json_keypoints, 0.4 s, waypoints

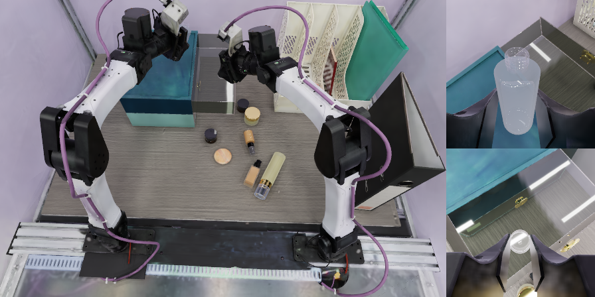R 496 23 207, 53 72 -44, 82 -57 5, 25. L 549 154 272, 83 -50 -26, -56 -80 -23, 40. Camera -128 7 834, 48 1 -88, 4 -100 1
{"right": {"points": [432.5, -63.9, 259.5, 477.8, 35.8, 205.7, 514.5, 10.2, 207.8]}, "left": {"points": [449.8, 214.0, 303.5, 532.3, 130.2, 265.2, 565.5, 177.9, 278.9]}}

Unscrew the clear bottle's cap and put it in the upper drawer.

{"right": {"points": [466.8, -23.2, 257.7, 554.3, 50.7, 220.5, 565.6, 34.3, 219.9]}, "left": {"points": [504.0, 231.1, 279.2, 615.3, 185.2, 276.7, 621.4, 204.1, 279.1]}}
